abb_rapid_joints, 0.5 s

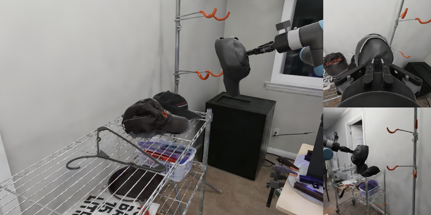R joints -156 -103 150 -204 -117 4, 369 189 309, 94 -8 -34, -5 -99 12, 19. Camera 38 1210 406, 60 -72 -34, -77 -64 0
MoveAbsJ [-155.7,-102.8,149.7,-204.2,-117.5,3.7], vmax, fine, tool0;
g_MoveTo 19.1;

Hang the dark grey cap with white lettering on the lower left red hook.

MoveAbsJ [-158.8,-86.3,145.1,-221.4,-118.1,2.8], vmax, fine, tool0;
g_MoveTo 0.1;
